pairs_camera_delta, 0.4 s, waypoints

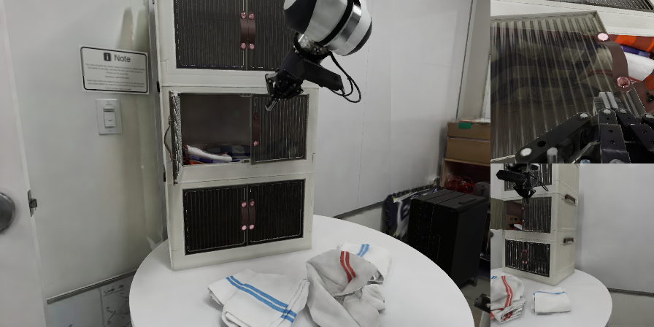R 68 -163 824, -47 65 59, -83 -11 -54, 0. Camera 485, 0 -98 -20

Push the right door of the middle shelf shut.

position x=-12 y=-7 z=+19 rotation rx=+0.1 ry=+1.2 rz=-0.5 grip=-1
